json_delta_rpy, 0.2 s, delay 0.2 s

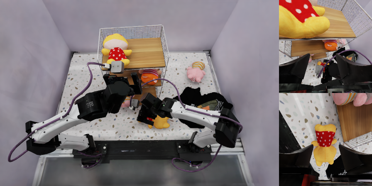R 176 -40 116, 27 41 -87, 95 -25 17, 88. L 226 51 395, 93 -25 -28, -16 -94 30, 88. Camera -150 6 980, 47 0 -88, -1 -100 -1

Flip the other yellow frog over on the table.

{"right": {"position": {"x": 0.3, "y": 0.3, "z": 0.1}, "grip": 1.00}, "left": {"grip": 1.00}}
